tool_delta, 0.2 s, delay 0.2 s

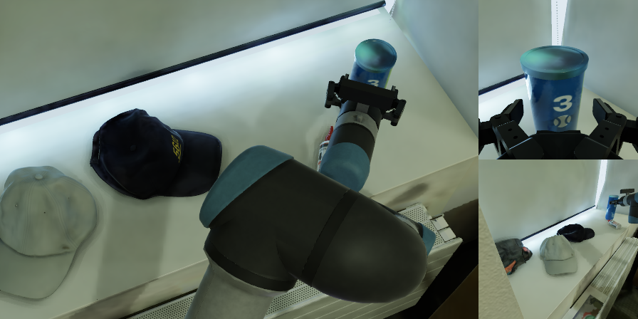R 253 946 744, 30 34 89, 95 0 -32, 85. Camera 1107, 0 85 52, 100 0 0

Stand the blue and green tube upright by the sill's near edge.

R491497545500500500501
